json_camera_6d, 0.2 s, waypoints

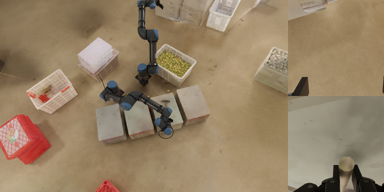R 259 249 1984, 8 -32 94, -100 1 8, 17. L 217 -1184 2321, 42 7 90, 66 65 -36, 87. Camera 2165, -7 -45 -89
{"right": {"position": [0.259, 0.249, 1.984], "rotation": [0.033, 0.948, 0.317, -0.996, 0.007, 0.084], "gripper": 0.017}, "left": {"position": [0.217, -1.184, 2.321], "rotation": [0.617, -0.753, -0.227, 0.664, 0.654, -0.363], "gripper": 0.087}}

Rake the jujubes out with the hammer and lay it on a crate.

{"right": {"position": [0.258, 0.251, 1.985], "rotation": [0.028, 0.949, 0.314, -0.997, 0.004, 0.077], "gripper": 0.043}, "left": {"position": [0.217, -1.184, 2.321], "rotation": [0.617, -0.753, -0.227, 0.664, 0.653, -0.363], "gripper": 0.087}}
